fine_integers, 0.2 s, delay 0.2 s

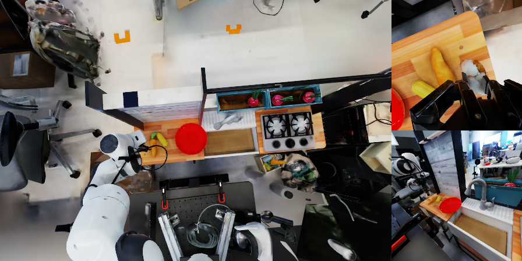R 551 286 171, -1 -2 -100, 32 95 -2, 28. Camera 527 -12 1143, 9 -1 -100, -7 -100 0
55109,28624,17124,-5077,-30944,294,2810

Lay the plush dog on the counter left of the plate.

55862,29191,14755,-5113,-30965,-12,0
